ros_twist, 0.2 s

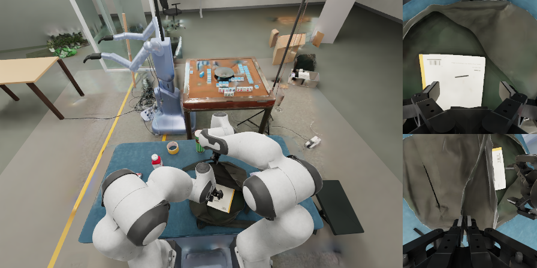R 440 -100 221, -24 5 -97, -80 56 22, 5. L 272 -58 91, -6 -14 -99, 38 91 -15, 85. Camera -107 -6 1134, 65 -1 -76, -5 -100 -3

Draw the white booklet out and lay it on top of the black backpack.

right_twist: {linear: {x: 0.000, y: 0.000, z: 0.000}, angular: {x: 0.00, y: 0.00, z: 0.00}}
right_gripper: {position: 0.000}
left_twist: {linear: {x: 0.003, y: -0.011, z: -0.023}, angular: {x: 0.00, y: 0.00, z: 0.00}}
left_gripper: {position: 0.085}
